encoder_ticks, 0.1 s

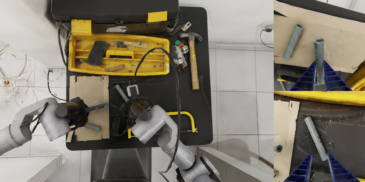R joints -13 -15 37 -114 -11 87 -58, 288 -38 59, 30 22 -93, 24 -96 -15, 39. L joints -27 56 -51 -119 49 72 -78, 249 162 61, 4 -13 -99, 96 28 0, 20. Camera 285 7 870, 7 -10 -99, 1 -100 10
1899,1879,2472,751,1918,3039,1391,39,1742,2685,1463,691,2602,2862,1165,20

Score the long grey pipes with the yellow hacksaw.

1900,1887,2454,734,1904,3079,1484,40,1742,2685,1463,691,2602,2862,1165,0
